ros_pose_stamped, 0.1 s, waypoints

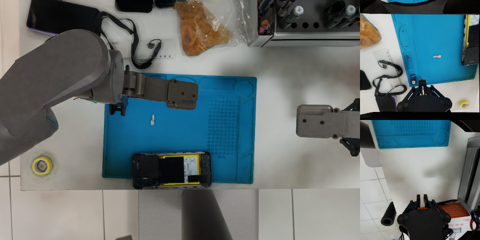R 290 -215 108, 1 5 -100, 100 -5 1, 10. L 357 170 49, 0 0 -100, -99 11 0, 2. Camera 306 60 618, -1 1 -100, -1 -100 -1
right_pose: {position: {x: 0.2898, y: -0.2147, z: 0.1077}, orientation: {x: -0.724, y: -0.690, z: -0.021, w: 0.017}}
right_gripper: {position: 0.0099}
left_pose: {position: {x: 0.3568, y: 0.1699, z: 0.0491}, orientation: {x: -0.666, y: 0.746, z: 0.002, w: 0.001}}
left_gripper: {position: 0.0021}

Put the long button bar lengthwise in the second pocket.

right_pose: {position: {x: 0.2899, y: -0.2150, z: 0.1083}, orientation: {x: -0.725, y: -0.689, z: -0.020, w: 0.019}}
right_gripper: {position: 0.0102}
left_pose: {position: {x: 0.3718, y: 0.1485, z: 0.0412}, orientation: {x: -0.667, y: 0.745, z: 0.003, w: 0.003}}
left_gripper: {position: 0.0014}
